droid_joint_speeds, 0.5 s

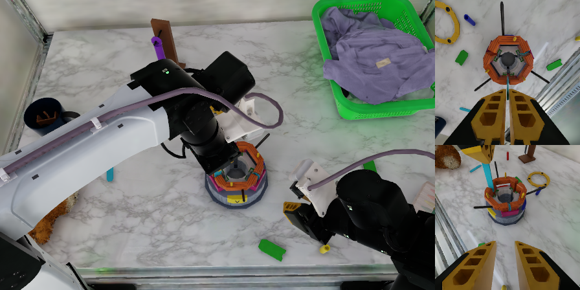R joints 51 43 28 -27 0 -1, 169 -109 122, 49 56 -67, 76 -65 1, 26. L joints -47 101 92 -69 3 11, 243 27 154, 9 -19 -98, -86 -51 2, 2. Camera -4 8 696, 45 4 -89, -1 -100 -5

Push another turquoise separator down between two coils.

[0.00, 0.00, 0.00, 0.00, 0.00, 0.00, 0.72, 0.00, 0.00, 0.00, 0.00, 0.00, -0.01, 1.00]
